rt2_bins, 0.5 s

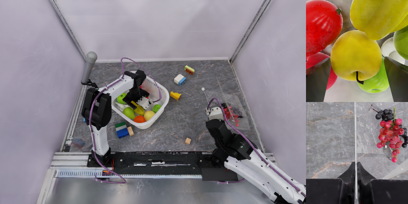R 172 -290 122, 82 -15 -55, 9 -92 38, 2. L 364 170 54, -1 1 -100, -77 64 1, 83. Camera -112 15 853, 50 3 -87, 1 -100 -3

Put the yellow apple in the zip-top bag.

0 128 128 128 128 128 128 255 128 128 128 128 128 128 0
